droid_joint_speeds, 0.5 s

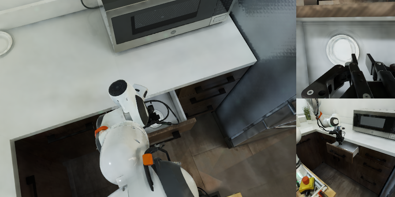R joints 43 29 -35 -124 6 142 1, 532 26 -53, -9 -24 -97, -7 97 -23, 22. Camera 213 95 982, 37 -10 -92, -26 -96 0

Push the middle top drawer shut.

[-0.03, -0.07, 0.01, 0.01, -0.01, -0.10, -0.03, 0.75]
